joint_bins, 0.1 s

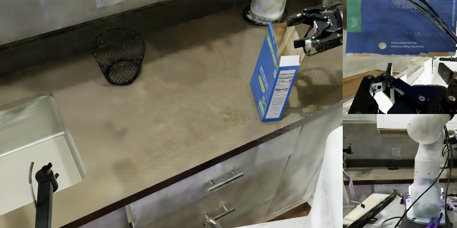R joints 70 -35 -101 -125 37 103 -121, 474 -73 274, 18 94 -29, -98 18 0, 88. Camera -243 352 824, 66 -11 -74, -16 -99 0

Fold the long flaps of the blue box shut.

128 128 128 128 128 128 128 254
